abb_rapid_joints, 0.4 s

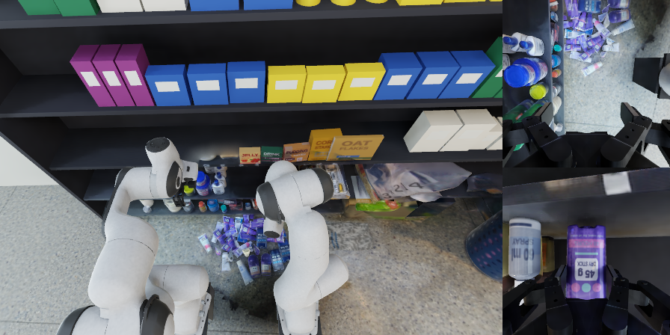R joints 24 23 -8 -151 -151 113 -45, 526 -190 74, 94 -20 -28, 21 98 1, 48. L joints 1 -42 0 -153 -1 112 44, 334 231 319, 2 -2 -100, -100 -3 -2, 85. Camera -165 -40 1250, 56 0 -83, -1 -100 0
T_ROB_R: MoveAbsJ [24.3,22.9,-8.3,-150.9,-151.3,113.2,-45.0], vmax, fine, tool0;
T_ROB_R: g_MoveTo 48.4;
T_ROB_L: MoveAbsJ [0.9,-41.6,0.0,-152.7,-1.0,112.4,44.3], vmax, fine, tool0;
T_ROB_L: g_MoveTo 85.0;

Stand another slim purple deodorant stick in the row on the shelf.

T_ROB_R: MoveAbsJ [23.8,24.5,-8.8,-148.7,-152.0,113.8,-45.1], vmax, fine, tool0;
T_ROB_R: g_MoveTo 8.3;
